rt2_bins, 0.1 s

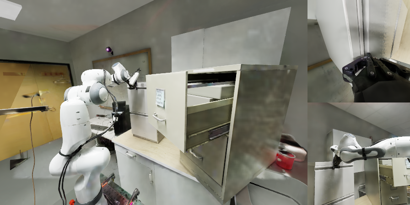R 706 252 622, 74 5 -67, -68 9 -73, 1. Camera -176 -552 734, 81 54 -23, 54 -84 -5

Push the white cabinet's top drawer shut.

0 125 128 128 128 128 127 251
